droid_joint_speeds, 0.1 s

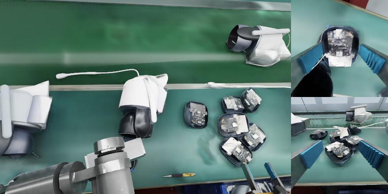R joints 48 -95 82 124 -33 -13 -155, 292 -395 95, 94 -2 -33, -2 -100 0, 74. L joints -137 -107 158 -80 -43 109 85, 344 62 58, -5 -1 -100, -26 96 0, 74. Camera 328 33 651, 38 -11 -92, -6 -99 10

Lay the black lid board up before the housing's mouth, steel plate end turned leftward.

[0.00, 0.00, 0.00, 0.00, 0.00, 0.00, 0.00, 0.00, 0.12, 0.00, 0.01, 0.12, 0.15, -0.11, 0.12, 0.00]
